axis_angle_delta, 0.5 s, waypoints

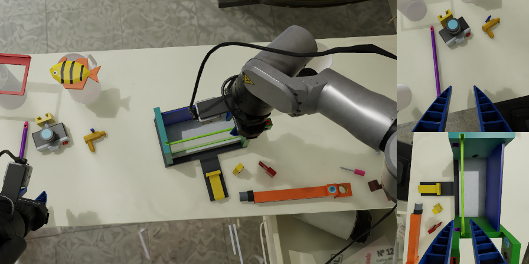R 442 -37 147, -7 21 -98, 96 27 -1, 27. L 287 391 100, 51 -3 -86, -16 -99 -6, 36. Camera 138 31 1125, 28 1 -96, 2 -100 0

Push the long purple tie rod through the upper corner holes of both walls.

right position: 0.0 0.0 0.0; rotation: 0.66 0.56 -0.49 0.1; gripper: 2.8
left position: -7.0 7.3 -4.2; rotation: -0.31 0.35 0.88 9.5; gripper: 3.6
